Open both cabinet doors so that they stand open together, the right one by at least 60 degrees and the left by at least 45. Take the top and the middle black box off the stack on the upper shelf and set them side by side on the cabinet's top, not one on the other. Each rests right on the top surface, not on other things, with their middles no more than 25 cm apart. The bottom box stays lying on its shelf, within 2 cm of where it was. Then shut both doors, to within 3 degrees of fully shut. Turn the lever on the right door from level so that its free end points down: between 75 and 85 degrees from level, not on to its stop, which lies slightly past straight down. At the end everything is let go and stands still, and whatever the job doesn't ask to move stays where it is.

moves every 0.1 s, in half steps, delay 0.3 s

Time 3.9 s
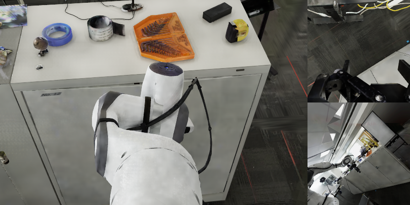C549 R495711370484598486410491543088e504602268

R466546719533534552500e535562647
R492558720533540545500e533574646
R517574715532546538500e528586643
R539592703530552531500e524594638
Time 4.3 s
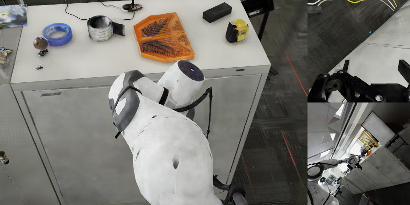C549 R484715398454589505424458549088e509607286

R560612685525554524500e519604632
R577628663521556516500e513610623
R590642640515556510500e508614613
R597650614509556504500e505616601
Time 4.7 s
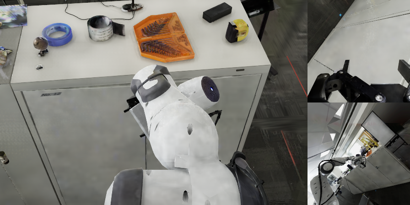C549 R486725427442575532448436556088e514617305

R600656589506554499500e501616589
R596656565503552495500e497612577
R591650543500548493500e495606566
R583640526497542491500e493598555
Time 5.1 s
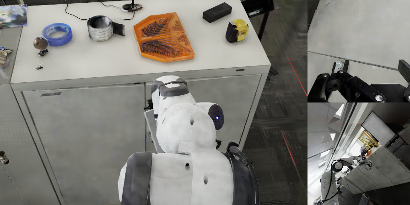C549 R499746445449569552470429564088e516632320

R572624514495536490500e492588545
R561602506495530490500e491574535
R546578503497524491500e491558525
R533550505497516493500e491542518
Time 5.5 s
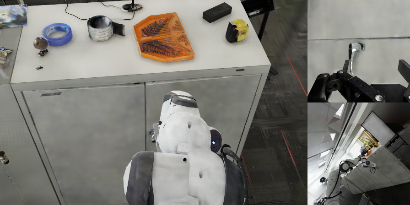C549 R512768449464570562485431570088e516646329

R520526506499510494500e491526511
R513510509499506494500
R509500508501504496500
R506500506501504496500
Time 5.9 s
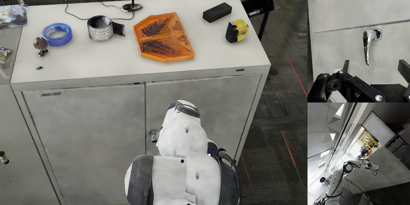C549 R518780448473573563491433574088e516654333

R507500504
R506502502
R504502501
hold
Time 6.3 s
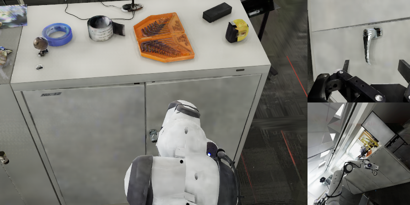C549 R519781449474573563492433574088e516655333

hold
hold
hold
hold
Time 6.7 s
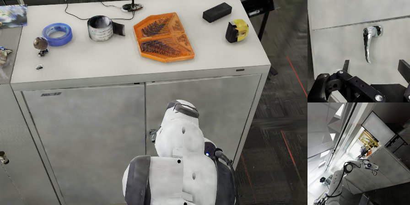C549 R519781449476573564492433574088e515655333

hold
hold
R495518516500500500460
R489536531500500500460
R486552543500500500461
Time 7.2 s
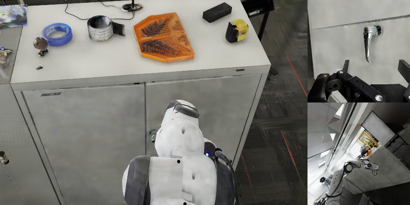C549 R520781449476573564491433574088e515656333

R482566550500500500471
R483570556497500501481
R485570559497502501491
R487562556
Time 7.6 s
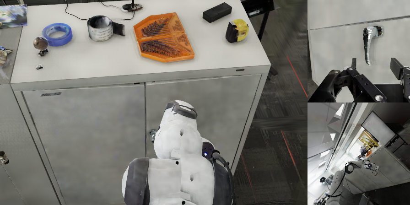C549 R519783451476573564491432573065e515659334

R488552552
R490544544
R494536539
R496532536
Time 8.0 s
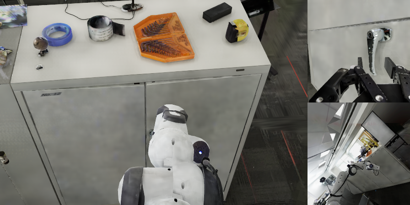C549 R515794458475573563491433574046e511673337

R494532534
R497524527500502500460
R498516518499500502460
R498510511499500502460
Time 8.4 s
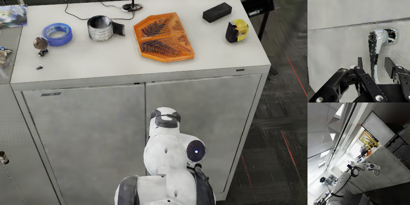C549 R514798463476573564491433574046e509681338

R501504506499500502467
R501502503498502503477
R502504501496502502484
R502504501498500503484
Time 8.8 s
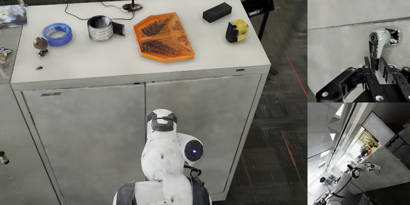C549 R514801465476573564490433573023e508687338

R502504501499500502484
hold
hold
hold
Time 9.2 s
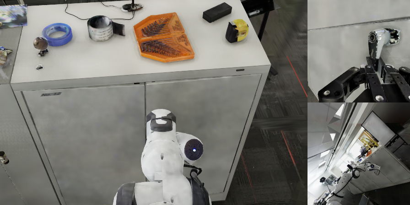C549 R513801466476573564491433574016e508687338

R502502497
R511504469497492498490
R521504439493484496490
R528504410493476493490
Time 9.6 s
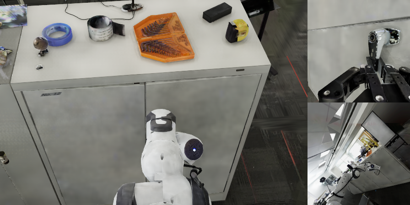C549 R513801466476573564491433574016e508687338

R529504412493480493490
R537504395491478492490
R548504383490476489490
R555504371490472486490
R549504389492478487490
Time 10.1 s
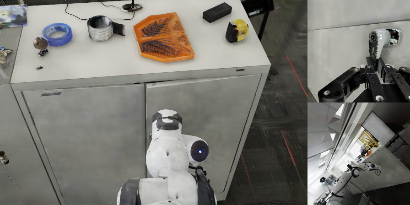C549 R515801462472574561485433573016e511682338

R558504385492478487490
R564504384491476485490
R571504377492472483490
R562502397493478486490
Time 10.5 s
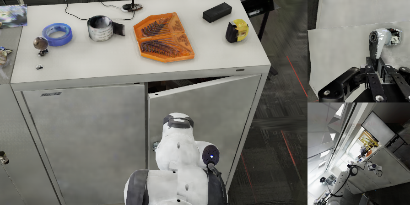C549 R518801452467576557476435572015e515675338

R570502397494478484490
R574502398495474482490
R581502395495470482490
R566502414497476483490
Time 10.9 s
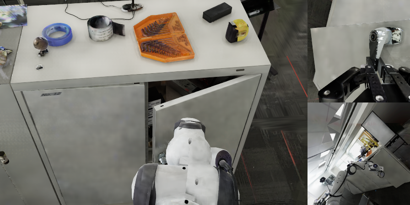C549 R523801441463578551467438571015e519667336

R572500416497476483490
R575500418499474483490
R581500417499470483490
R565500433500476486490
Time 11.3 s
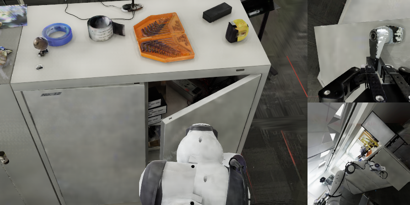C549 R532801429460581544456441568014e523662334

R570498436502476487490
R573498440504474486490
R577496438506470487490
R561496451505476489490
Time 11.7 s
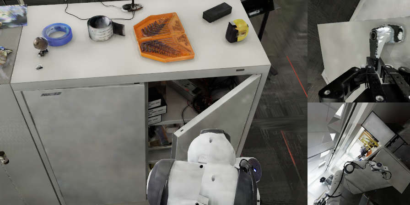C549 R542802420459583538446445563014e527659332

R567496453507474490490
R567496456507474493490
R573494454509470494490
R552494467507476497490
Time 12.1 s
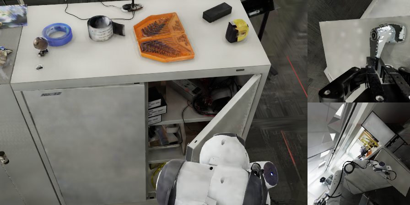C549 R551802413458584533438447557014e531658331

R556494470507474500490
R556494472507472500490
R559494472507470500490
R548494479506474502490
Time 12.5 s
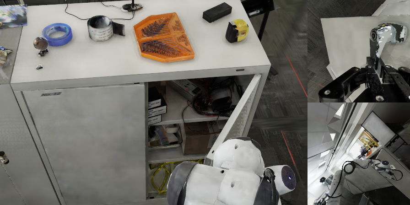C549 R564802405458586529429449548014e536659329

R543494482506476502490
R535494487505478503490
R529494488505478503490
R524494489505480503490
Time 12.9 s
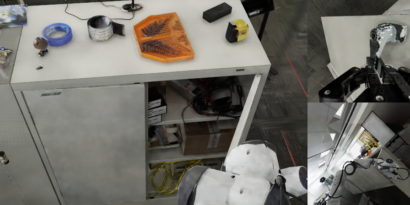C549 R573802402456586526424449540014e541661328

R520494492505482503490
R513494494504484505490
R509494494504486505490
R506494494504486505490
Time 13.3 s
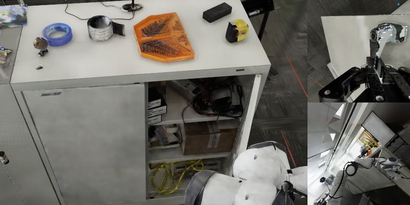C549 R581802400454586522421449534014e544665327

R506494494505486503490
R506494494505486503490
R501494496505488503490
R496494495505490503490
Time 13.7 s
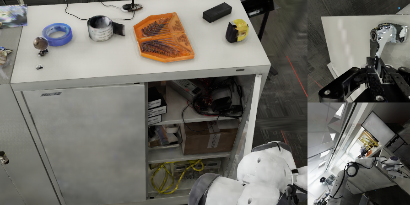C549 R584802399454586520419449530014e546667327

R492494497505492503490
R489494498504492505490
R489494498504492505490
R489494498505492503490
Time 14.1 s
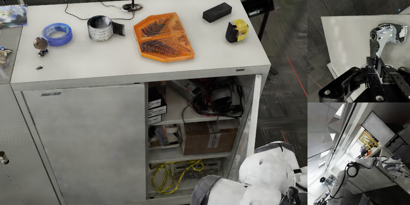C549 R586802399453586519419449529014e547669326

R489494498505494503490
R489494498505496503490
R489494498502496504490
R489496498502496504490
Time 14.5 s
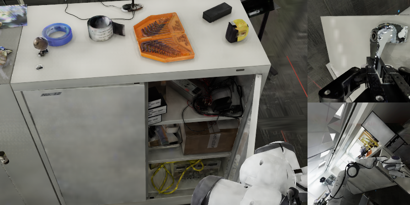C549 R586802399452586519419449527014e547669326

R489496498502496504522
R489496498502496504522
R489496498502498504522
R498496503503500499513
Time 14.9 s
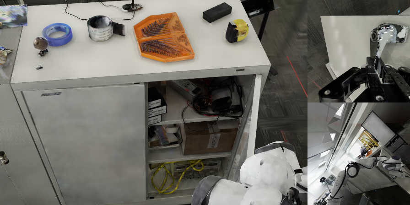C549 R586802399452586519418449526014e548669326

R499494509
R499494509
R500494507
R503494507
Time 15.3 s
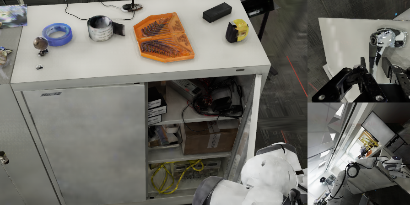C549 R585803397450585518419447524036e548669326

R504494505
R504496505
hold
hold
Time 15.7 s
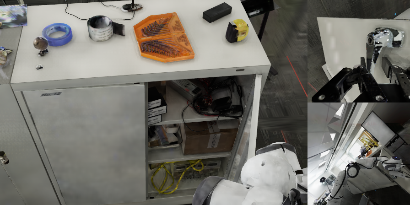C549 R584802398450584519419447524036e548669326

R520458487
R540416479499502502500
R550372475502506508500
R546342473503508514500
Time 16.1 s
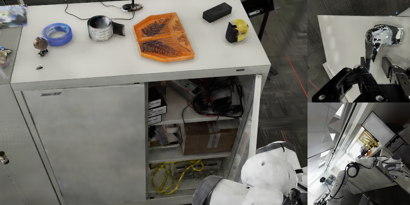C549 R585802399451585519418447524036e548669326

R533328471503512521500
R523328472502512523500
R515332474501512524500
R512336474501512524500
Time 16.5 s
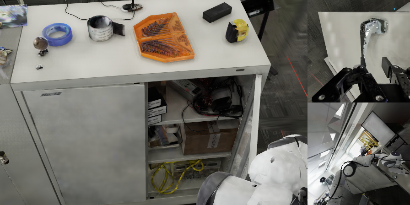C549 R593786398451584524420446525036e550660322

R512338474501514524500
R512340474501514524500
R514338475501514524500
R514338478502514525500
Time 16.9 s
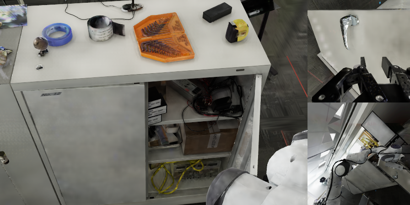C549 R597761396445578531427437528036e551647315

R504338486502514525500
R496336495504516527500
R461350515505518525500
R430364531505520522500
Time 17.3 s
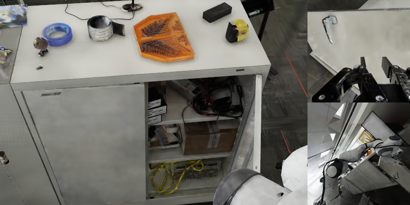C549 R601738394440571536436430531036e552638308

R407404537502516518500
R393438540502514516500
R395466539501512510500
R424484529500512507500
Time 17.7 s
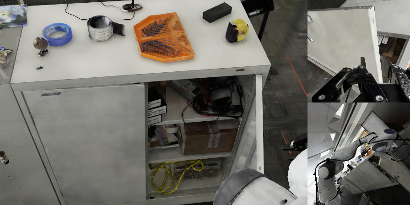C549 R599718396437564544445424533036e550631303

R428492529498512506500
R431492532501514506500
R424490539501514506500
R438490533499512504500
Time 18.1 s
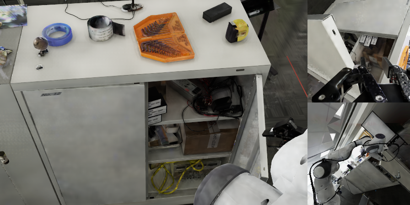C549 R582710402435560547450420534036e541623300

R435492537499512504500
R437496542502512504500
R431500548502512504500
R445500540502510504500
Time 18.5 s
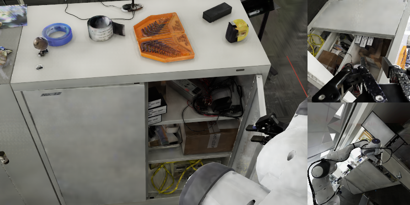C549 R571710407436559550453419536036e536619299

R446504546501510506500
R447506551501512506500
R442510560503512507500
R453508550502510504500
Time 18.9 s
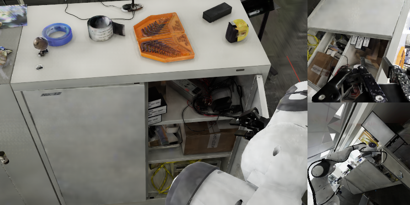C549 R560711413437558552455418536036e532617299

R453512553502510504500
R456516560502510504500
R452522569503510507500
R463522560501508506500
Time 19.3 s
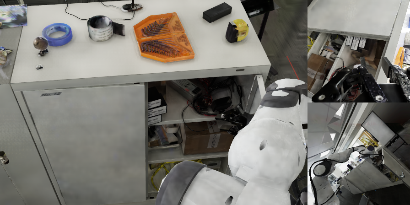C549 R551713419438556555458417536036e529617300

R462530566501508506500
R463534571504508505500
R458536582504510505500
R468528575505508503500
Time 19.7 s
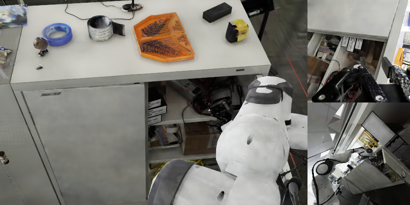C549 R542716426439554558460416537036e526618303

R468532582507506504500
R469532587508504505500
R466538595508506505500
R476534585508504503500
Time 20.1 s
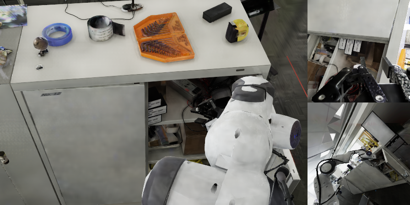C549 R534721432440553560464415538036e525620306

R475540589509504504500
R476544595511504505500
R474550602512504508500
R482544589508502505500
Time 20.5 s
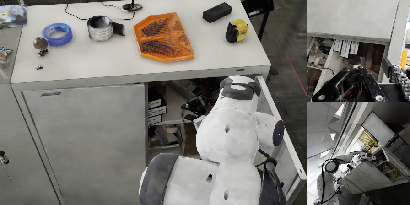C549 R526725440440550562466414537036e524625312

R483550592510502507500
R484552597512502508500
R481558605513502509500
R487552592513500506500
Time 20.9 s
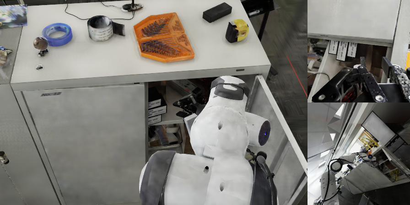C549 R521731448439547564469412535036e524631318

R486556594513500506500
R483556596514500507500
R477558604515500510500
R482548589512500508500
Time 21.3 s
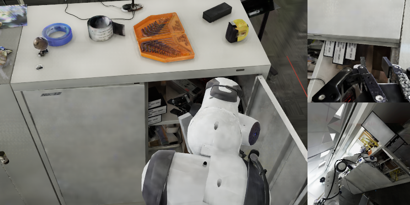C549 R516738456437542565472409532036e524641324

R475544589513498509500
R466540592513496509500
R465530587513496509500
R457526584511494509500
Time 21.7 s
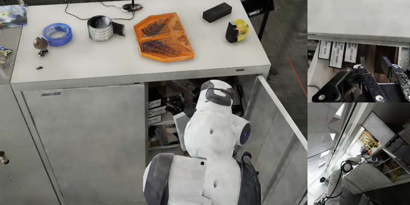C549 R512745465435538566475407528036e525652330

R454520577511494509500
R457514570508494510500
R469510554506494509500
R473510545505494508500
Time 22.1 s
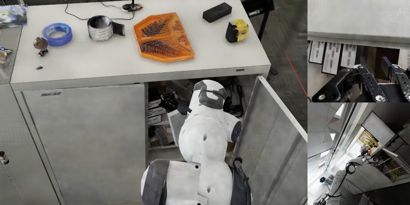C549 R506748474433534566476406524036e523663334

R478508538506492506500
R478508533504492505500
R477510528504492505500
R477510523504492505500
